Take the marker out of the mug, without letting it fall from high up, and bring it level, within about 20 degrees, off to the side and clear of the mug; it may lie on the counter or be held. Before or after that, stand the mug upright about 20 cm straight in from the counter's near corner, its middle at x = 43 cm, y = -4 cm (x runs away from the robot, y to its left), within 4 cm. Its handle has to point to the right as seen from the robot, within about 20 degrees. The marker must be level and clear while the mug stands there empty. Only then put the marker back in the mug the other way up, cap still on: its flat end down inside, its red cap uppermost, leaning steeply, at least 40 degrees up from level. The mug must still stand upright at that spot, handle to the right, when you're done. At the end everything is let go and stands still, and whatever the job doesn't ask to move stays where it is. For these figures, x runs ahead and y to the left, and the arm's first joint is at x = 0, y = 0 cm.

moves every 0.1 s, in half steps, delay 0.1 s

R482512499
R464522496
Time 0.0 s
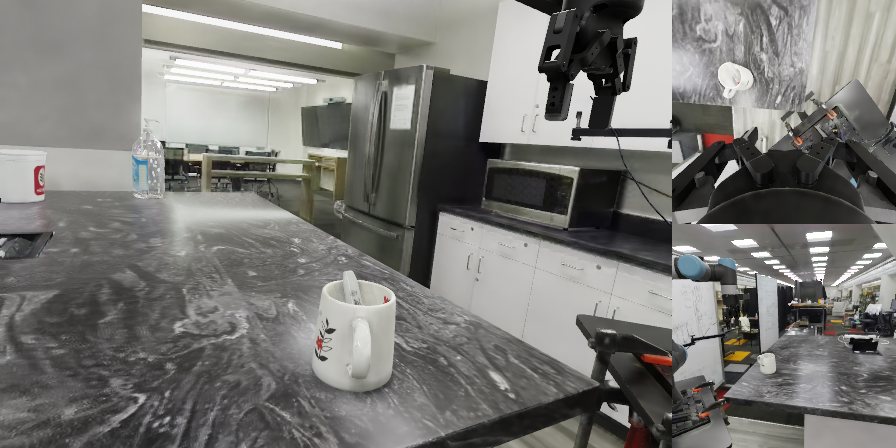C512 R567494367499600499586502552085

R426546493500502502488
R396568489498502502488
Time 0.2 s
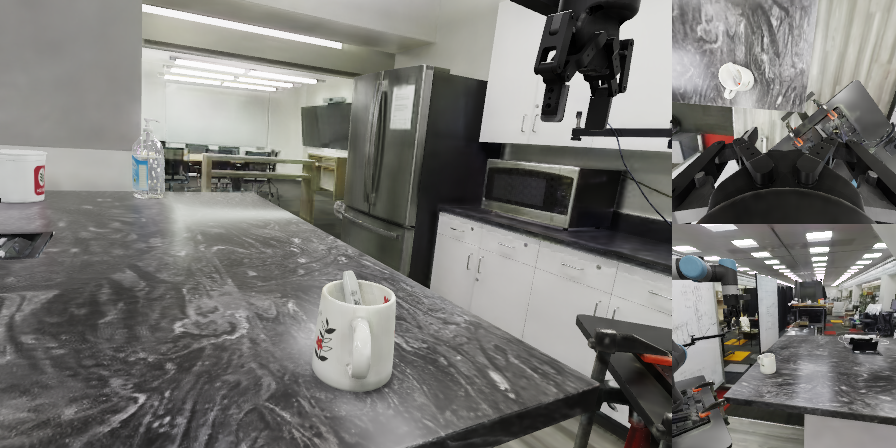C512 R566495367499600499586502551085

R366588488498502502479
R349602485498502502479
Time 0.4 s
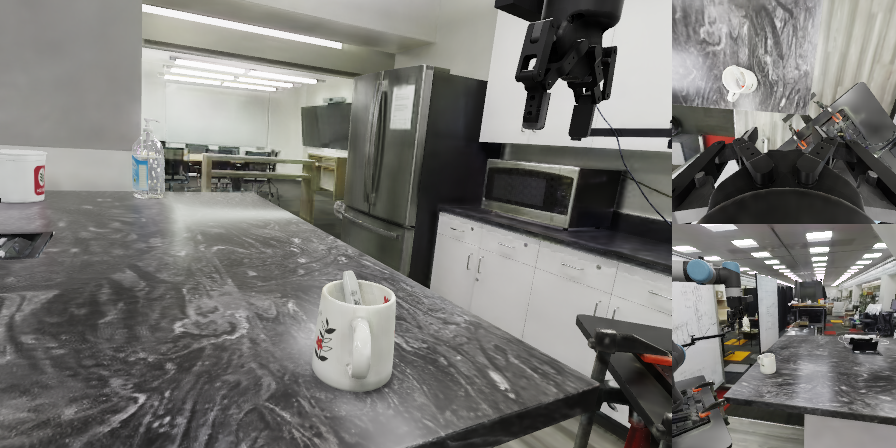C512 R558500366498600499586502551080

R337612482498502502475
R331614480498504502482
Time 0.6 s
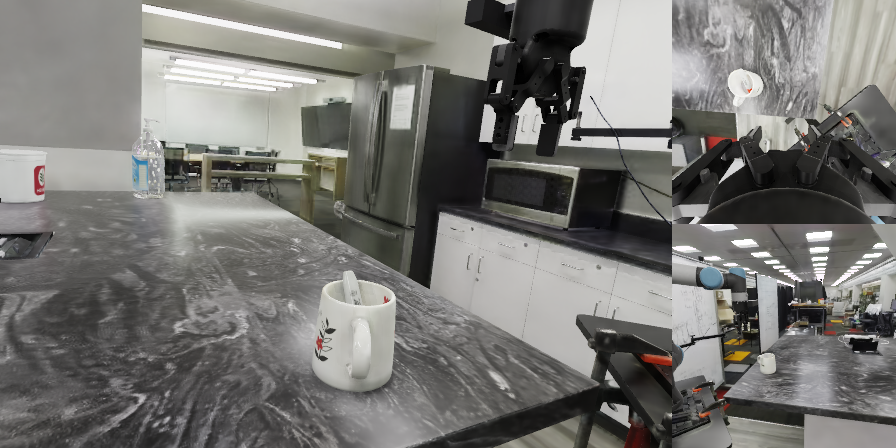C512 R551504366498600499586503551071

R327616480498504502476
R325616480498504502481
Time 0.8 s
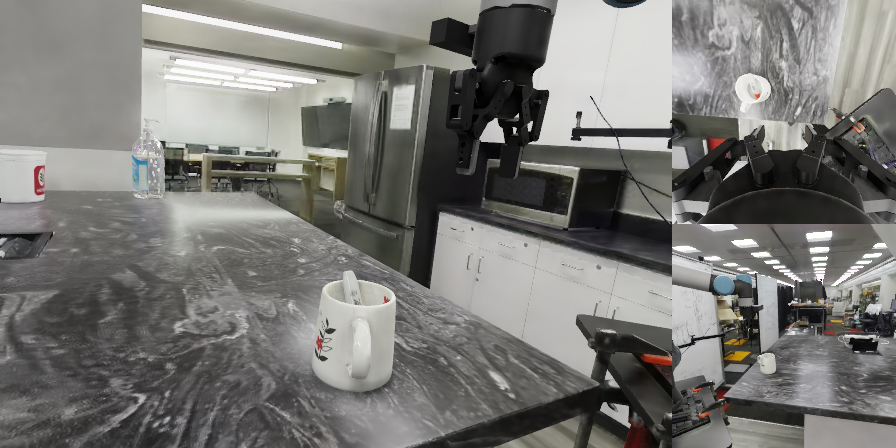C512 R541511365497600498586503550062

R325616480498504502476
R327616480498502502482
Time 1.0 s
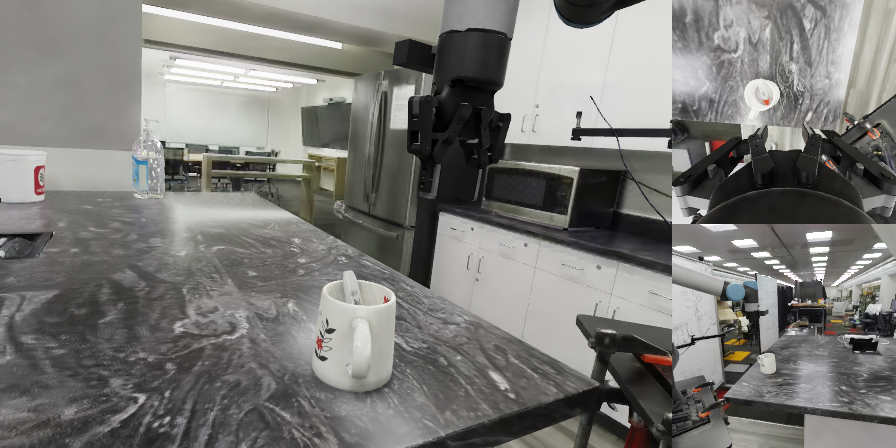C512 R531517364497600498587504549053

R341608481498502502480
R355600483498502502485
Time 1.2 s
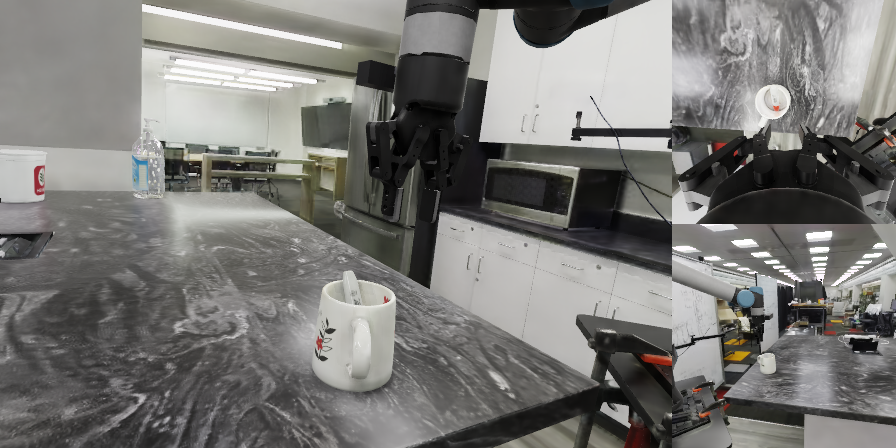C512 R520524363496600498587504549043

R385580485498502502487
R410562488500502502492
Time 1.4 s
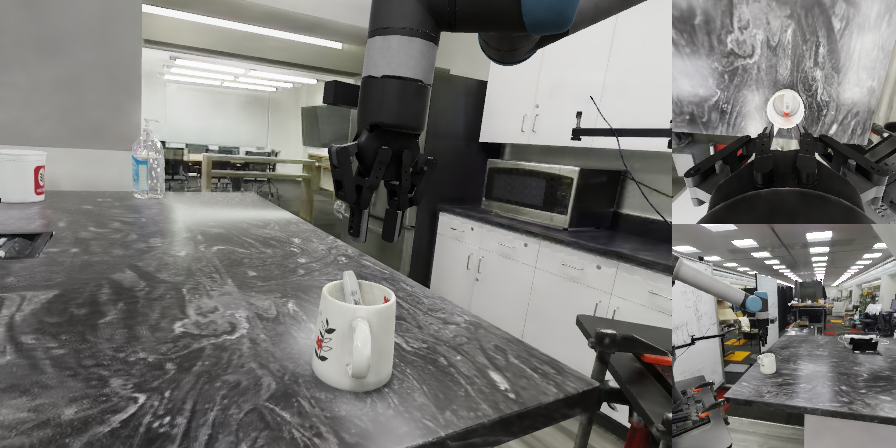C512 R511530362496600497587505548035

R440542491500502502494
R464526494
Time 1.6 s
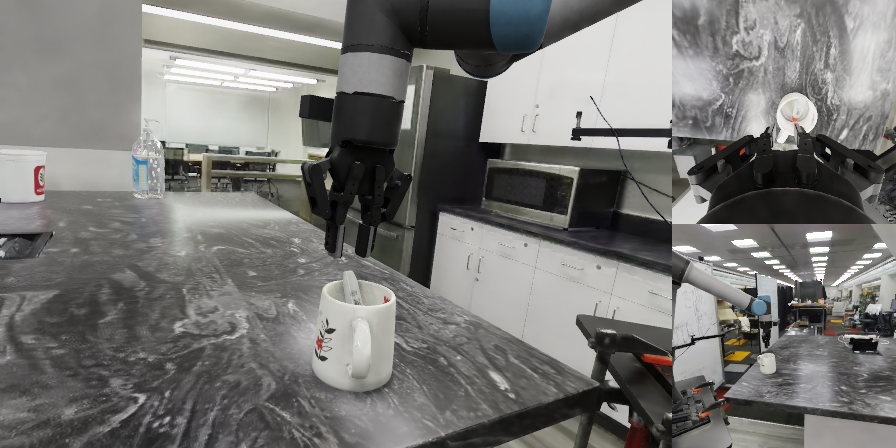C512 R505534362495600497588505548030

R482516495
R492508498
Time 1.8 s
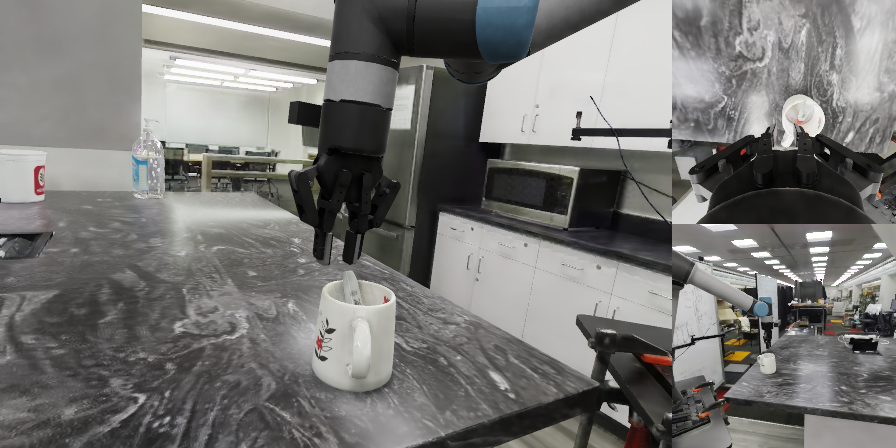C512 R502536361495600497588506548028

R496506498
R498504498
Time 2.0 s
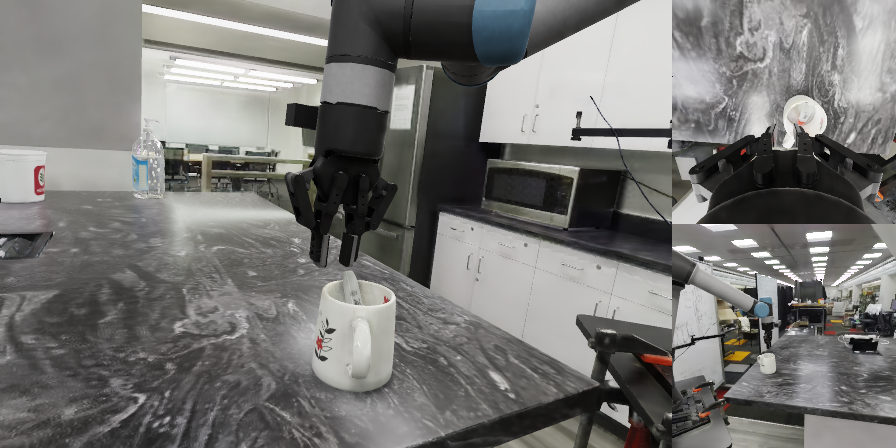C512 R502536361495600498588506548028

hold
hold
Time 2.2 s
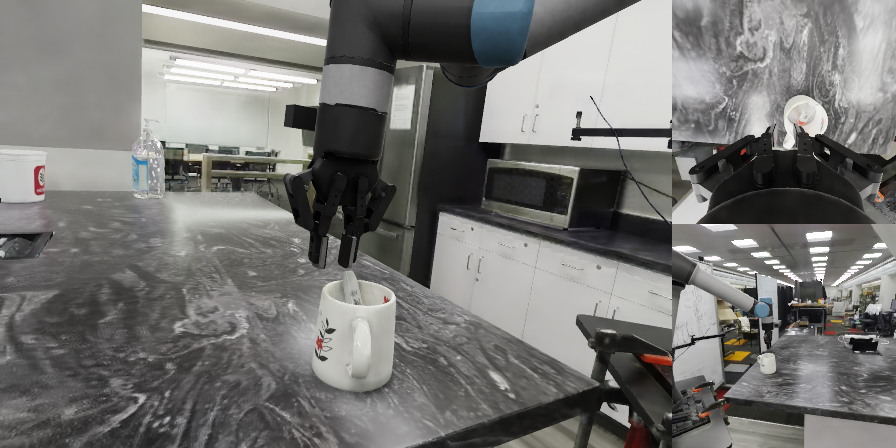C512 R502537361495600497588506548028

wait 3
R502514500
R500528500
R500552498
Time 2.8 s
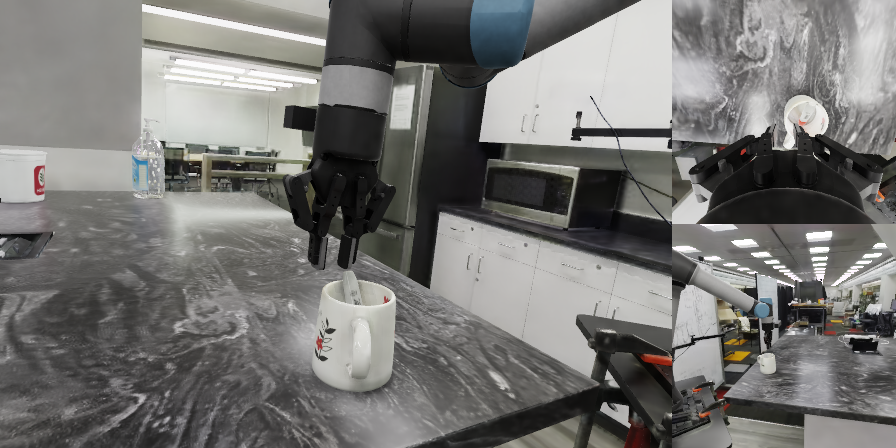C512 R501537361495600497588506548028

R500574498
R500578496
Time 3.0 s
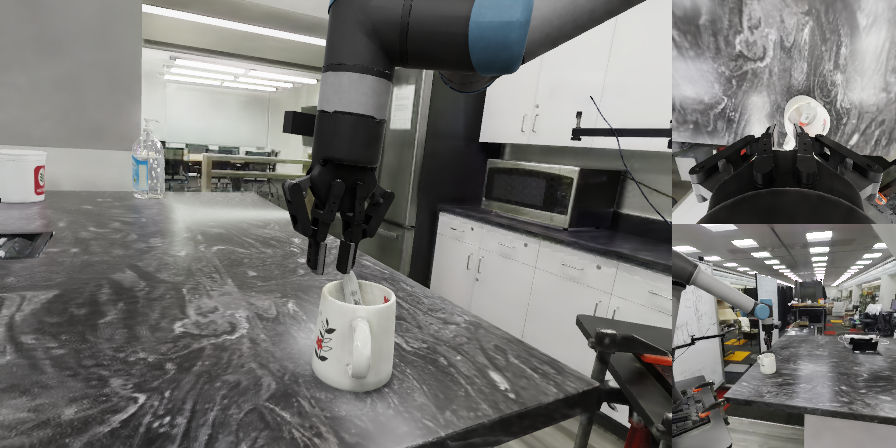C512 R501539361494600497588506548028

R500578496
R500566496
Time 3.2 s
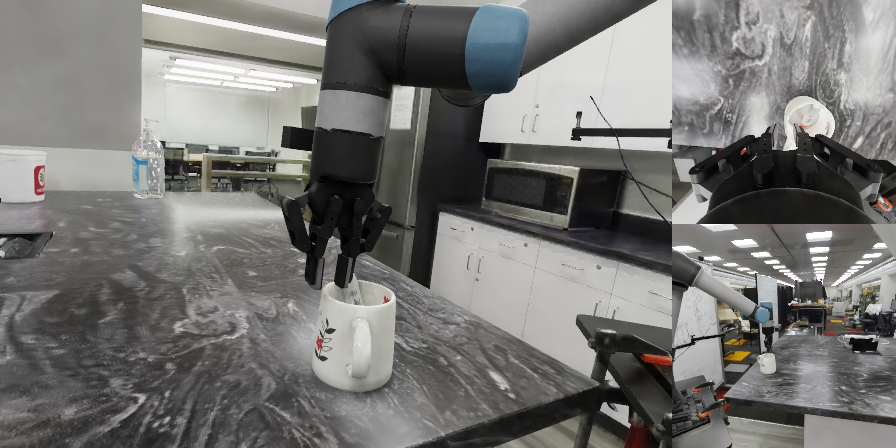C512 R501544361494600497588506548028

R502554496
R502538498
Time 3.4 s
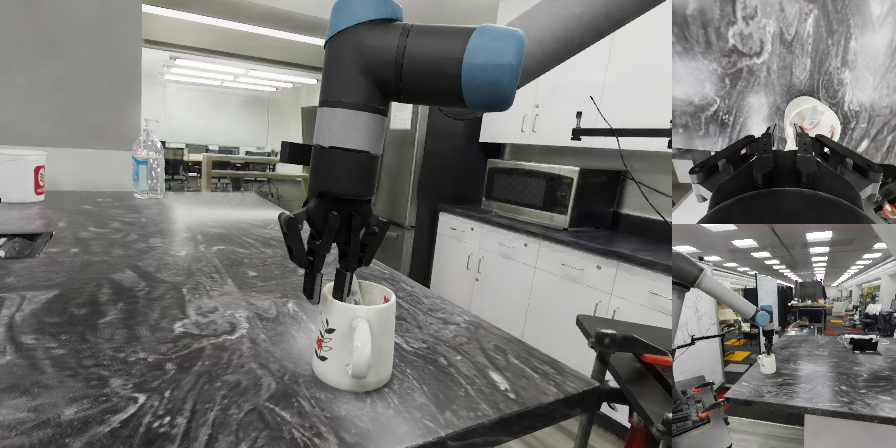C512 R501548361494600497588506548028

R502526498
R504518498
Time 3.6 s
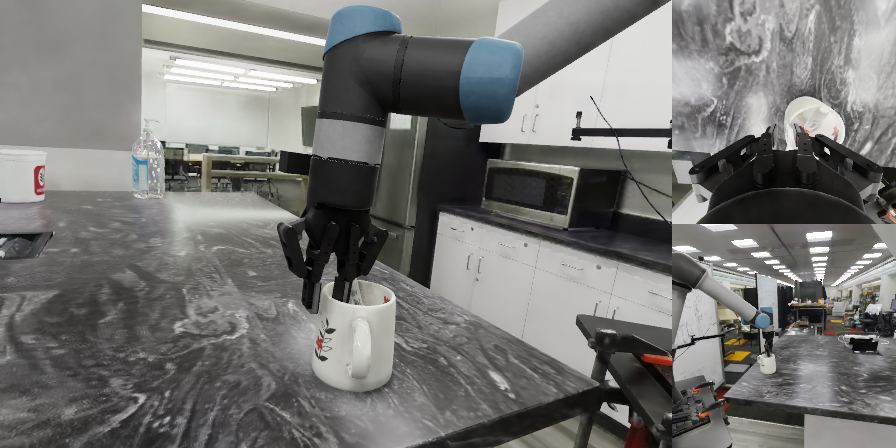C512 R501550361494600497588506548028

R504512498
R504508498
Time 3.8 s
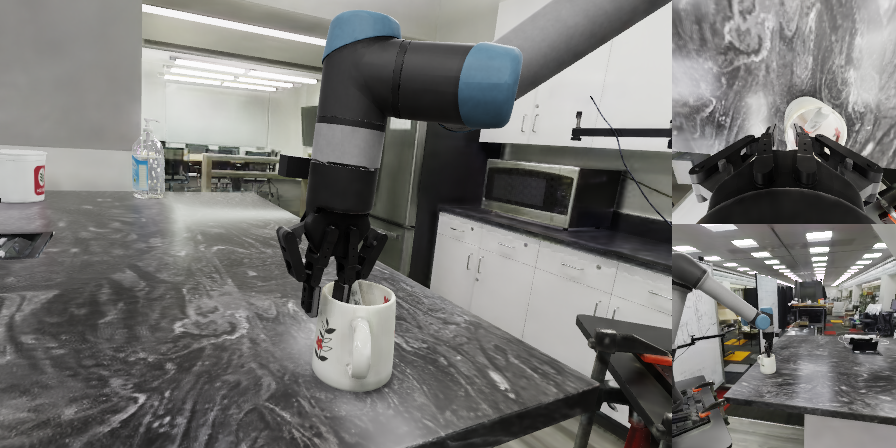C512 R500551361494600497588506548028

R504508498
R504506498500500498472
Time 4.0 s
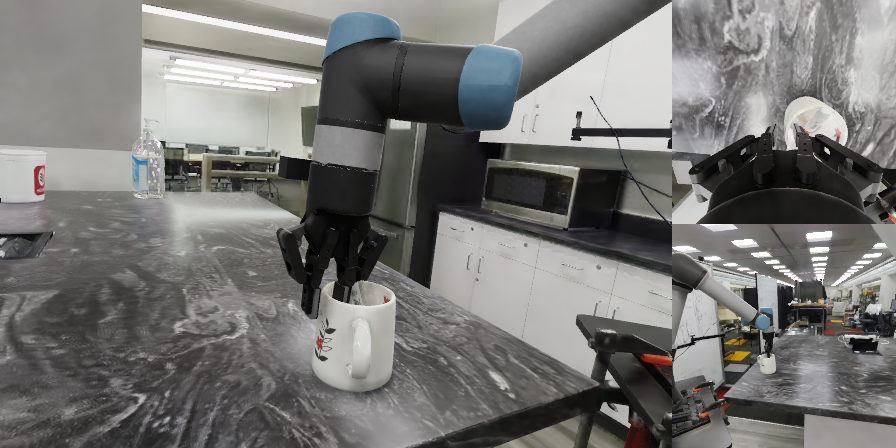C512 R501551361494600497588506548028

R502504498500500498472
R502500500500500498472
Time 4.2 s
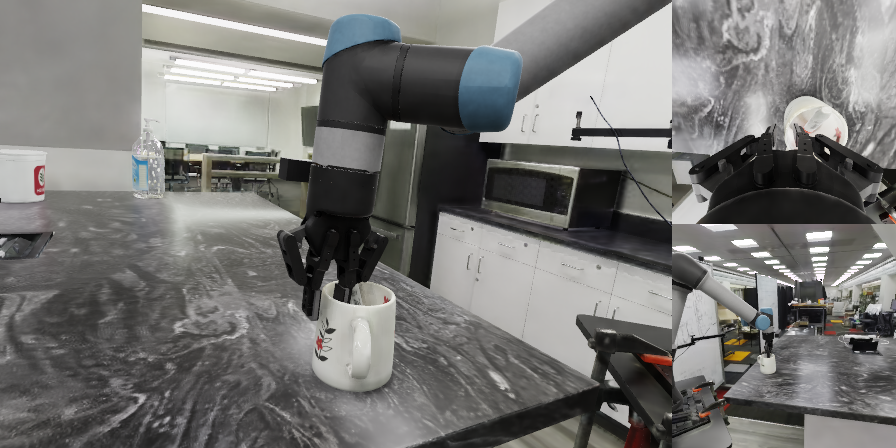C512 R501552361495600497588506548028

hold
R500498502500500500479
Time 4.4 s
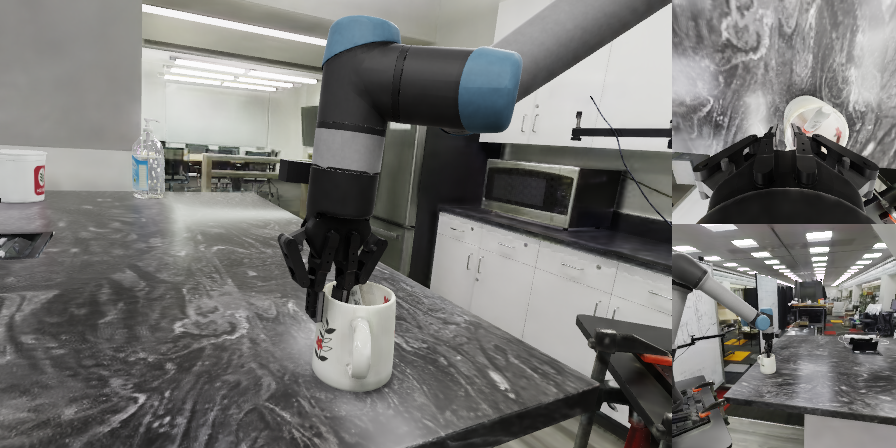C512 R501552360495600497588506548007

R500498502500500500493
R498498502500500500493
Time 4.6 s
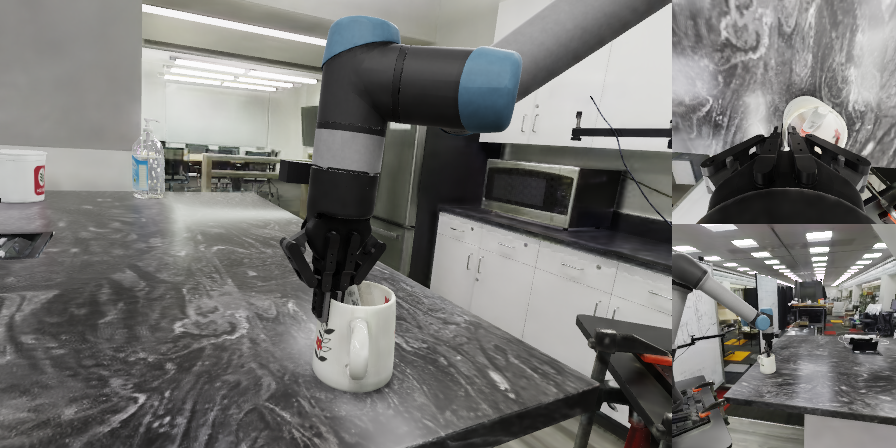C512 R501552360495600497588505548007

R498498502500500500493
hold
hold
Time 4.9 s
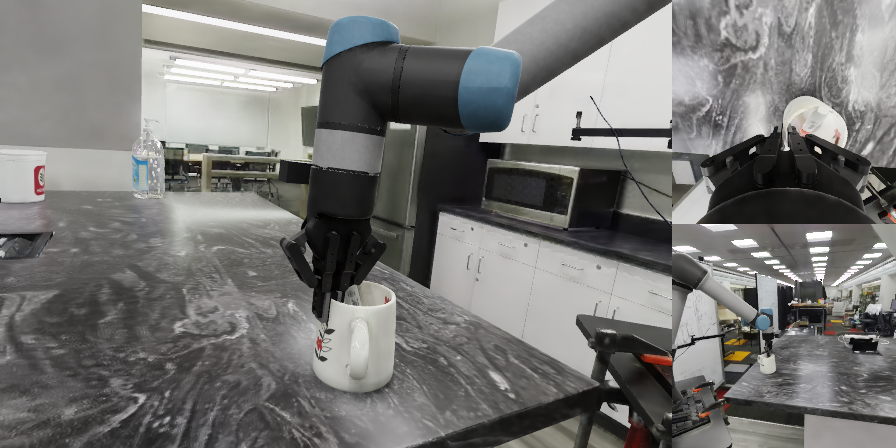C512 R501552360496600497588505548007

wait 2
R500478502500498502493
R502458502
R516452507500476502493
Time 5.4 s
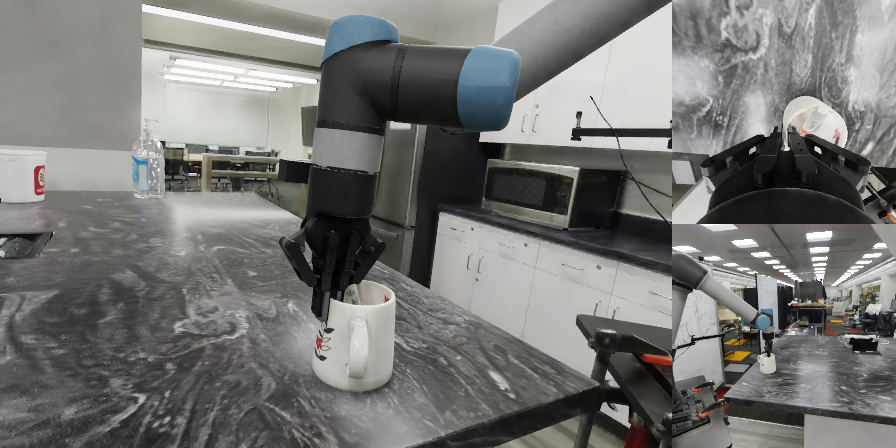C512 R501552360496600497588505548007

R529452513500456500493
R543462520500434500493
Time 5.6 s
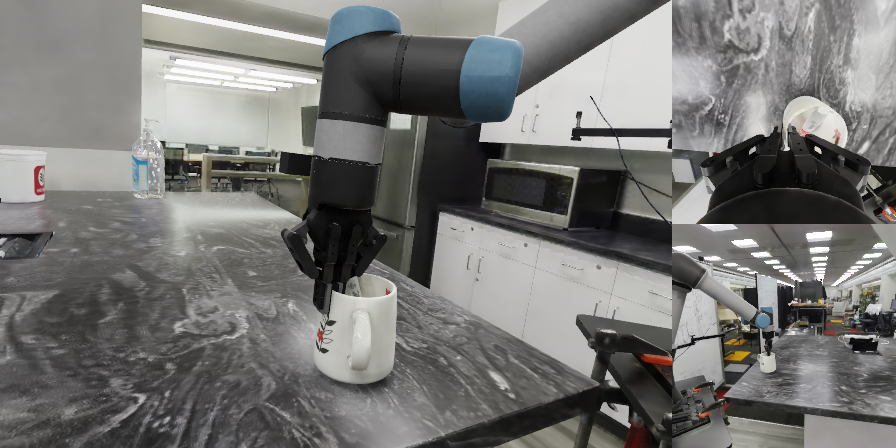C512 R502549361495600497586505550007

R555476525500418500493
R565486525500408500493
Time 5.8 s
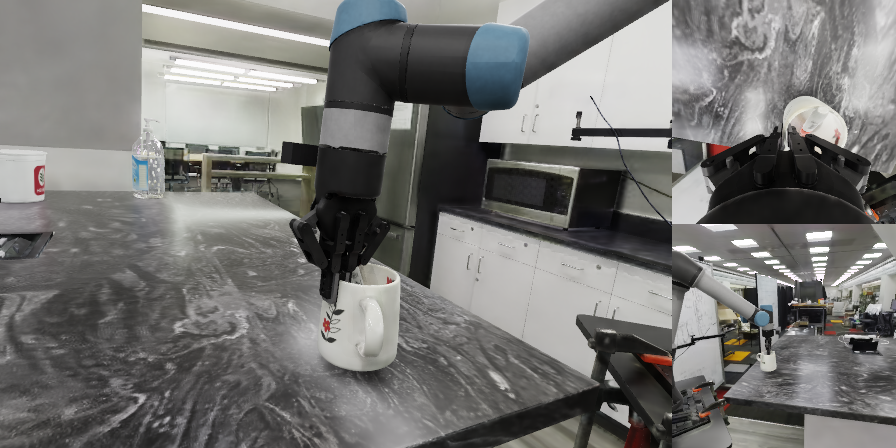C512 R504546362496600497579505561007

R569492527498404500493
R571496527498402500493
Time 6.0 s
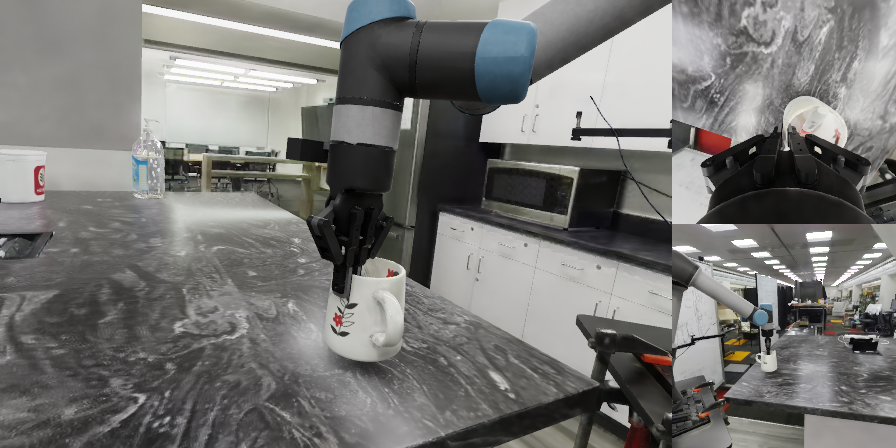C512 R507545364497600496567505574007

R573498527498400500493
R573500527498400500493
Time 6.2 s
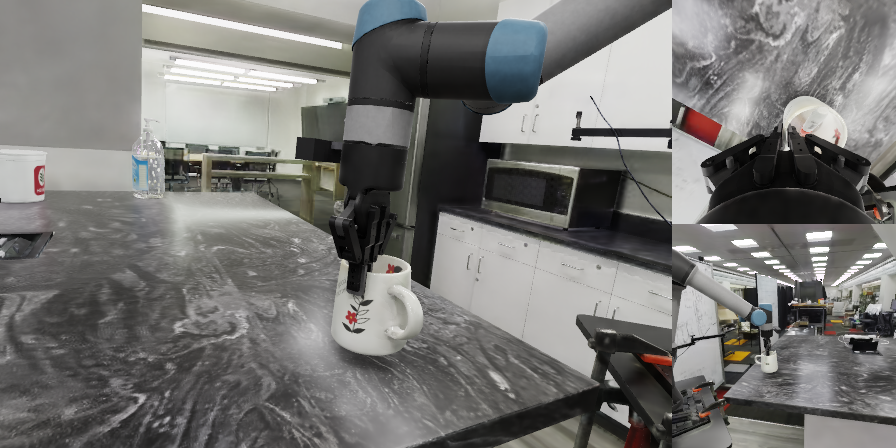C512 R511545366498600495550505586007

R573500527500400500493
R573500527500400500493
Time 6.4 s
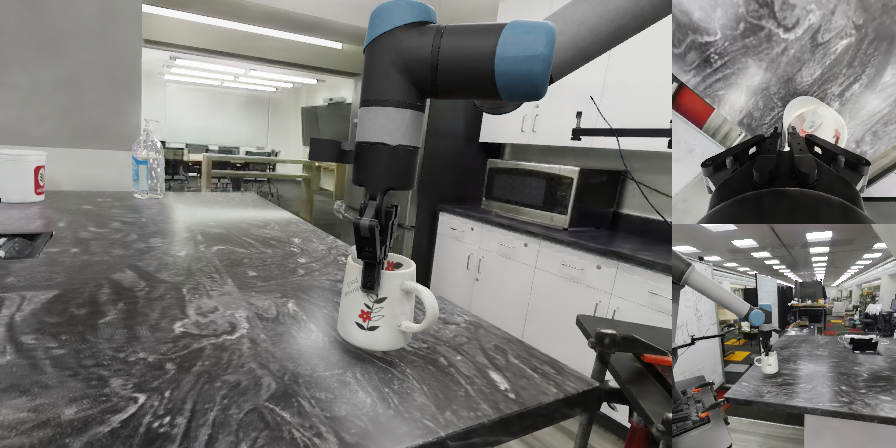C512 R515545368499600495531506595007

R573500527500400500493
R573500527500400500493
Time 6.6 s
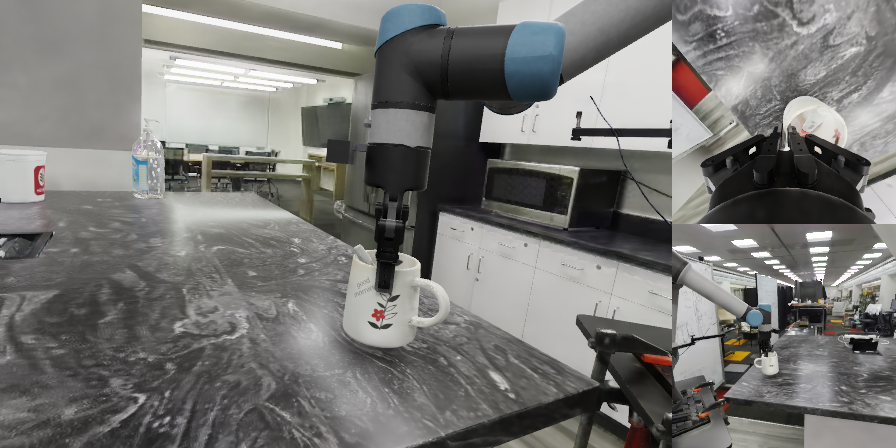C512 R519545369500600494511506599007

R573500527500400500493
R573500529498400500493
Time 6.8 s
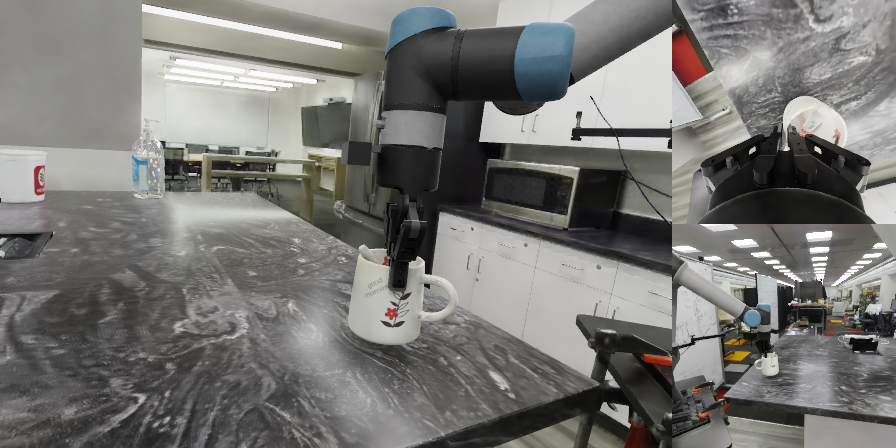C512 R523545371501600495490505599007

R573500529498400500493
R573500529498400500493
